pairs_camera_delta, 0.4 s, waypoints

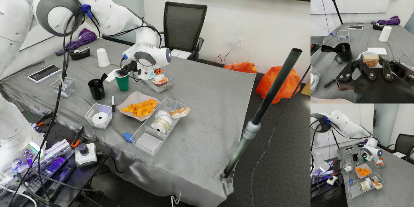R -202 -198 1058, -78 8 62, 47 -59 66, 52. Camera 717, 0 -73 -68

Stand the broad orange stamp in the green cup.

position x=+1 y=+0 z=+6 rotation rx=+0.1 ry=+0.2 rz=+0.1 grip=-40
